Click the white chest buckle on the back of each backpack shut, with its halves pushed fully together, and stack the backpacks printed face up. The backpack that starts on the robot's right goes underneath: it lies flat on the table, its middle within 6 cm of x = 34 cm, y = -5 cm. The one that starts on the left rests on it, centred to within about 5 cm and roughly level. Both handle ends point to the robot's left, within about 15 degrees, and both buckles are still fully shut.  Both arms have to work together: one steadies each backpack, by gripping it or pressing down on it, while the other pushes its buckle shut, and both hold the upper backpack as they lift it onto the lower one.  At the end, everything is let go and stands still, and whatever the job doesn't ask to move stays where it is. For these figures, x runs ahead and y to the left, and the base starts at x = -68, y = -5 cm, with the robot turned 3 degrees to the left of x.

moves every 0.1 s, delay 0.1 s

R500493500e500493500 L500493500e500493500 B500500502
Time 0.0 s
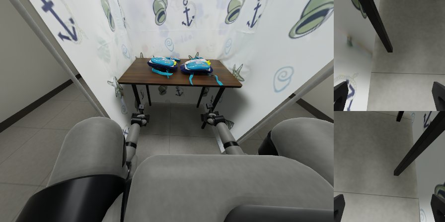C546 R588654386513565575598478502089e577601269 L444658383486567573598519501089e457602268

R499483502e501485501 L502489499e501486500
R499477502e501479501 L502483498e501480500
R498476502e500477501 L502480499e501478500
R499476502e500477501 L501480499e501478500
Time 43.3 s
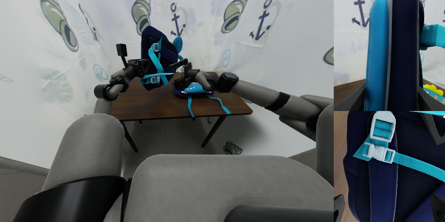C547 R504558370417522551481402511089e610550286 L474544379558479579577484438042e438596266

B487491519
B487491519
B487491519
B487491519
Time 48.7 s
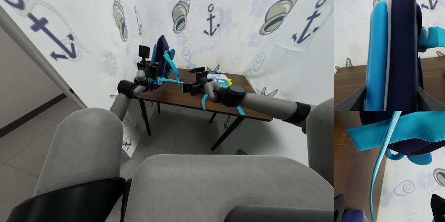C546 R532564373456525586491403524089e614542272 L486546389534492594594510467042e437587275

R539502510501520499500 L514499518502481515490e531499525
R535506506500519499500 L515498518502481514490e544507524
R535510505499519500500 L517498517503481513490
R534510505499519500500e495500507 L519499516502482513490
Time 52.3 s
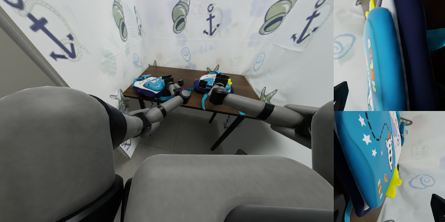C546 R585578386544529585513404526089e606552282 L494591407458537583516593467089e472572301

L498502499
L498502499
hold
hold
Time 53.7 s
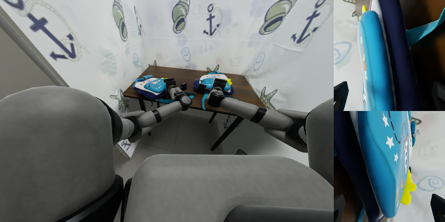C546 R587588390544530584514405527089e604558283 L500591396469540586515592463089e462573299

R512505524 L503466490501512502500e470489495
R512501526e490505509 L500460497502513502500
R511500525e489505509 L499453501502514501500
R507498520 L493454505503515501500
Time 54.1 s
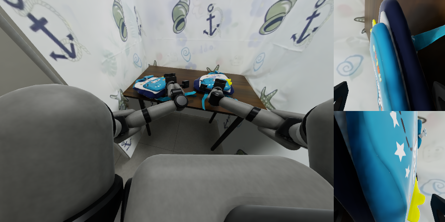C546 R593592399545530584514405526089e601560285 L502580392484540590508592461089e450569296

R505501515 L487454508505515502500
R503498510 L483467508505513502500
R502496506 L484482506502512502500
R500496503 L488492504501509501500
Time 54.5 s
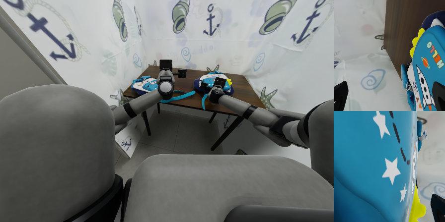C546 R595592403545530584515405527089e598561287 L499563395501535594501594465089e439565293

R500498502 L491494503502506501500
R500497502 L497498500501503501500
R500497501
R500497501
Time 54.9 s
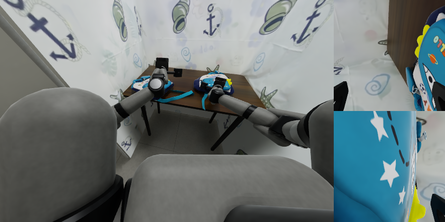C546 R595592404544530584514405527089e598561287 L495561396508534594497594466089e434566290

R500498501
R500498501
R499498500
R499498500
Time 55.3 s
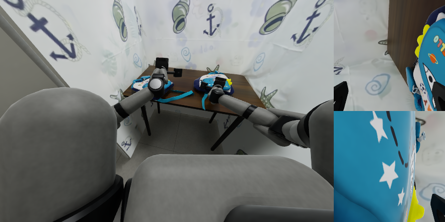C546 R595592404544530585514405526089e598561288 L495561396508534594496594466089e434566290

L501498500
hold
R500499500501500500460
R499499500501500500460
R500499500500501500460
R501498500500501500460
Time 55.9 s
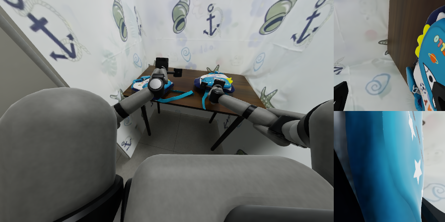C546 R595592404544529585514404526053e598561288 L495561396508534594496594466089e434566290

R501501499499500500460
R501501499500500500460
R501501499500500500460
R500493500501500499490
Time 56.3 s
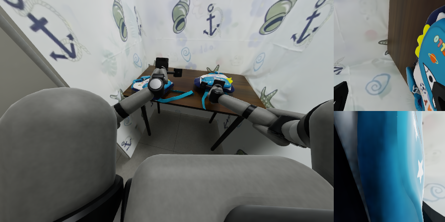C546 R595591405544529585513404525049e598561288 L495561396508534594496594466089e434566290

R500485500502500499490
R500476500505500498490
R500464500507500497490
R500457501508500495460
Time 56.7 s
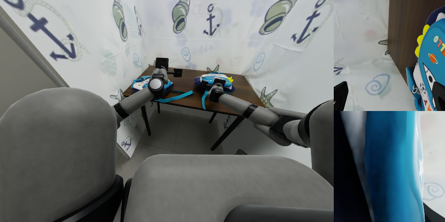C546 R594588404545526586513404523046e599560288 L495561396508534594496594466089e434566290

R501450501510500494460
R499448502511499497460
R498451501510498500460
R496460500507497506490
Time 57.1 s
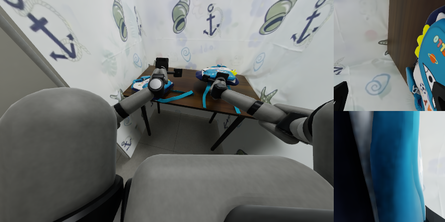C546 R594574404545517588510402514045e601557287 L495561396508534594496594466089e434566290

R495467499505495510490
R491476498503493515490
R489486497501491518490
R488490496500491520490
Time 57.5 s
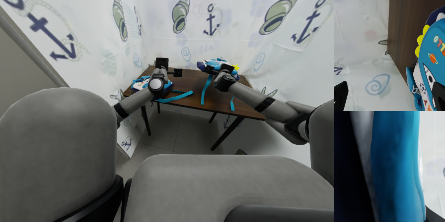C546 R592564404536520591526404511045e604555284 L495561396508534594496594466089e434566290

R488490496499491520490
R488486497500491519490
R487485497501490519490 L501498500
R487487496501490520490 L507495499501504500500
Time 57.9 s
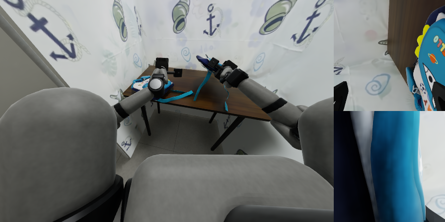C546 R587561403517530594552416517045e607559280 L495561396508534594496594466089e434566290

R486488496500491520490 L513493497502508501500
R486488496500491520490 L522487495504513502500
R485486496501490520490 L523483495505515502500
R484485496501490520490 L528481493506518502500
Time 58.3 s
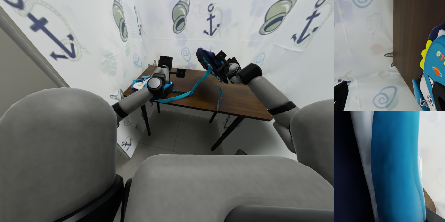C546 R584558401498533594571434525044e608564277 L502558394521531593490595471089e433565289

R484487496500491521490 L529480492506519502500
R484486496501491521490 L530480492506519502500
R484484497502490521490 L530479493506519503500
R484484496501490521490 L531477494507519503500
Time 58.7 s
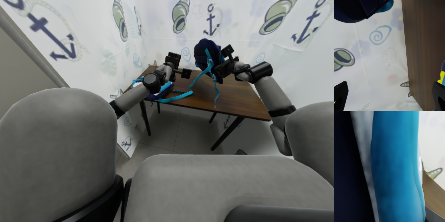C546 R579555400477530593583457534044e605569276 L516552390546525585480596482089e432564289

R486486497500491521490 L530476495507519502500
R488486497500492521490 L532476493507520502500
R488486497501491521490 L532475493507519502500
R488485496501491521490 L531475495507518502500
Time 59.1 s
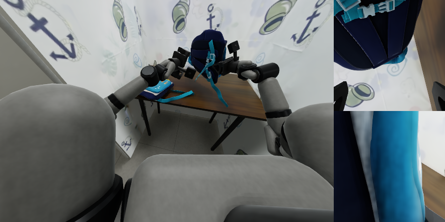C546 R574552398458522588587483545044e601575277 L529546387567521571473596497089e434560293

R488485496501491521490 L531476496506517502500
R489486497500492520490 L527480500505513501500
R489487497500492519490 L525483503504509500500
R492489497500494515490 L518490505502505500500
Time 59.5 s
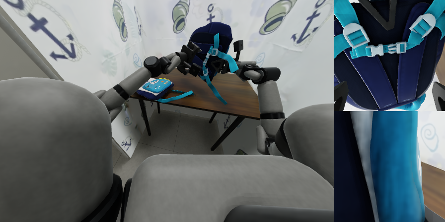C546 R569548397444509583583507555044e596579279 L540540385580519557471595509089e439555298

R494490498501496511490 L514494506
R497493499501498506490 L508496504
R499494499501499503490 L505498502
R500494499 L502497501
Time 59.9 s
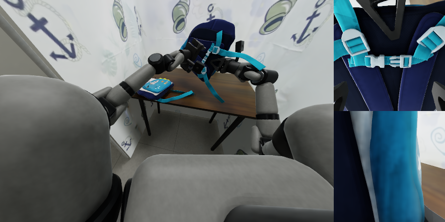C546 R567547397440502580579517559044e593582280 L544539387582518555472595511089e444554301

R499494499 L501498501
R499495499 L501497500
R500495499 L501497500
R500496500 L501498500
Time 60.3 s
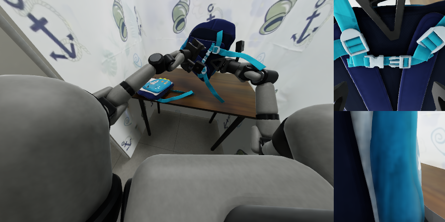C546 R567546396440501580579518559044e593582280 L545539388582518555472595511089e444554302

R500496500 L501498500
R499496500
R499497500
R499497500
R500497500
R500498500
R500497500
R500497500
R500498500
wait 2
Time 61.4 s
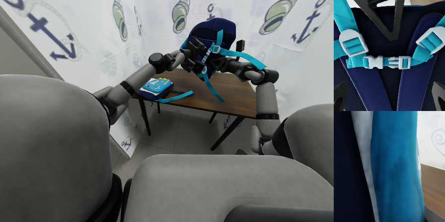C546 R567546396440501580579518559044e593582280 L545538388582518555472595512089e445554302

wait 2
L506499505
L512499510
L521499515501501500500
L525498517
L523497515
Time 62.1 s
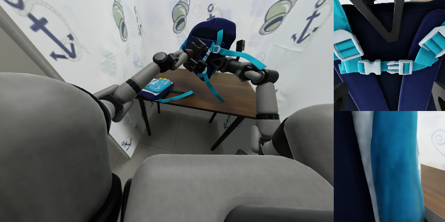C546 R567546396440501580579518559044e593582280 L550540393581518555471595512089e450553305

L521497511501502500500
L514497507
L509498505
L504497502500500499490
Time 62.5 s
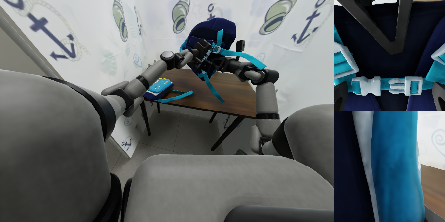C546 R567546396440501580579518559044e593582280 L557540397582518554471595513089e459551308

L501497501500499499490
L500496500500499499482
L499497501500499500489
L500496500500500500485
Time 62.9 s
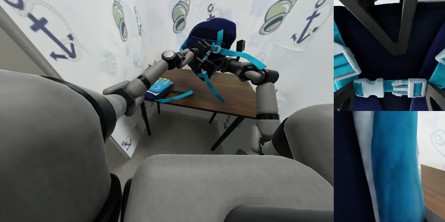C546 R568546396440500580579518559044e593582280 L557540397582518554471595513070e460550308

L500495500500500500492
L500494500500500500486
L500494500500500500490
L501494500499500500484
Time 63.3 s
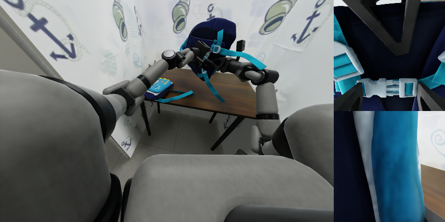C546 R568546396440501580579518559044e593582280 L558539397582517554471595514052e460550308

L501495500499499500491
R499498500 L500496500499499500492
R499497500 L499496501
R500497500 L499497501
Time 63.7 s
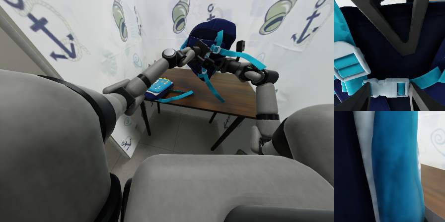C546 R568546396440501580579518559044e593582280 L558538397582518554470595513040e460549308

R500497500 L500497500
R499498500 L500497500500500499525
R499498500 L499497500500500499525
L500498500500500500517
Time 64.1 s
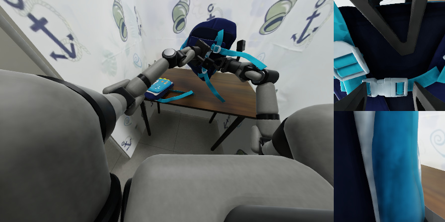C546 R568546396440500580579518559044e593582280 L558538397582518554471595513055e460549308

L499498500
L499498501
hold
hold
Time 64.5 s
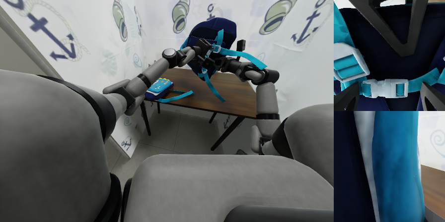C546 R568545396440500580579518559044e593582280 L558538397582518554471595513064e460549308

L495498497500500500505
L490497494500500500505
L480496487500500500514
L469499486499499500512
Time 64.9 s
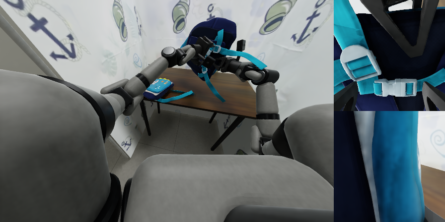C546 R568545396440500580579518559044e593582280 L557535394583517553472595515070e457550308

L466500486499498501517
L469501488499498501511
L481501493499499501506
L490503499
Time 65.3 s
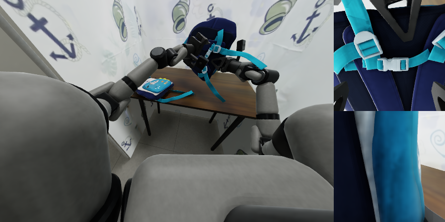C546 R568545396440500580579518559044e593582280 L547533388583517553471595514088e447551304

L496503502
L498502501
L498501501
L498501501
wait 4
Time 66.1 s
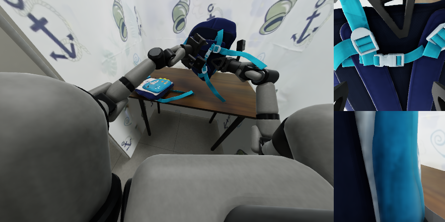C546 R568545396440500580579518559044e593582280 L545534388583518553471595513089e445551303

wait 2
R503501499502500497490 L494502501
R505503498505499494490 L488505502499499499500
R509505496509499489490 L478509503497499499500
R512508495511499486490 L473512503496500499500
R514510494513500484490 L467514505496499499500
